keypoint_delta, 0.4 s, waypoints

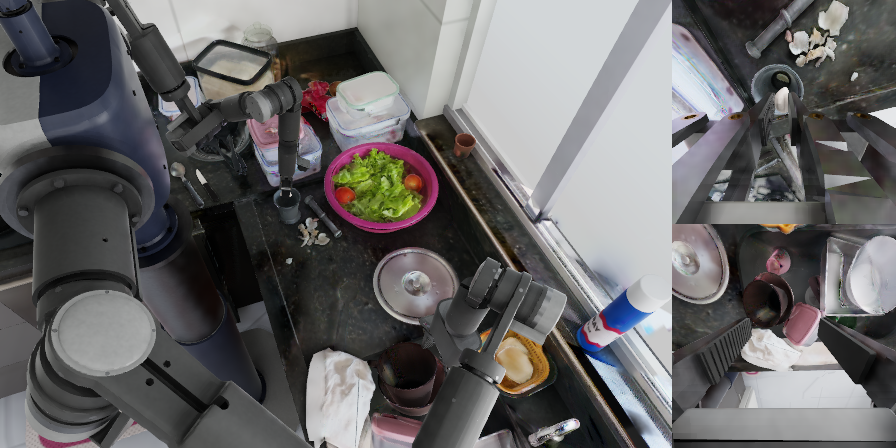R 186 850 278, 0 100 0, 32 0 -95, 73. L -130 941 772, -12 99 4, 0 4 -100, 15. Camera 1068, 0 82 58, 100 0 0

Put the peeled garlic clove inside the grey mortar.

R499500502498501504500500496 L500508507499500506499500493
